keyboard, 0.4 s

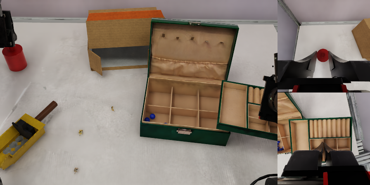R 317 577 465, 20 70 69, 97 -2 -26, 3. L -395 578 759, 3 40 92, 100 0 -3, 39. Camera 699, 1 74 67, 100 -1 0

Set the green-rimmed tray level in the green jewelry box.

R> a50 r8 w22 i3 q2 j1 x3
